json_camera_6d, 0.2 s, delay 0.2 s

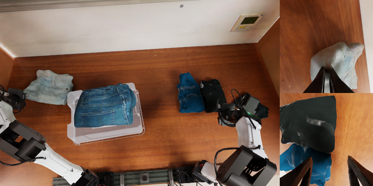R 406 97 884, -5 -5 100, 8 100 5, 55. L -621 10 926, -11 -24 96, 24 -95 -21, 9. Camera 955, -1 -38 -92
{"right": {"position": [0.406, 0.097, 0.884], "rotation": [0.996, -0.083, 0.041, 0.080, 0.995, 0.055], "gripper": 0.055}, "left": {"position": [-0.621, 0.010, 0.926], "rotation": [-0.964, -0.209, -0.166, 0.241, -0.948, -0.207], "gripper": 0.009}}

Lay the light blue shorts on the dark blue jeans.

{"right": {"position": [0.405, 0.097, 0.884], "rotation": [0.996, -0.084, 0.042, 0.082, 0.995, 0.055], "gripper": 0.055}, "left": {"position": [-0.604, -0.038, 0.857], "rotation": [-0.896, -0.333, -0.295, 0.417, -0.858, -0.299], "gripper": 0.000}}
